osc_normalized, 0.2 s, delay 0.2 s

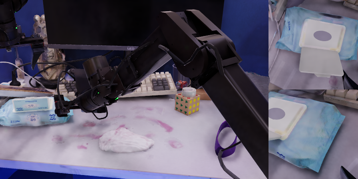R 349 246 45, 34 77 -54, 81 -53 -24, 87. L 292 369 180, 28 17 -94, 60 -80 4, 87. Camera -305 -116 400, 90 23 -37, 25 -97 0

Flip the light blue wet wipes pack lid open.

[-0.019, -0.027, 0.017, -0.001, 0.005, 0.000, -1.00, -0.006, -0.004, -0.001, 0.000, 0.001, 0.000, -0.99]
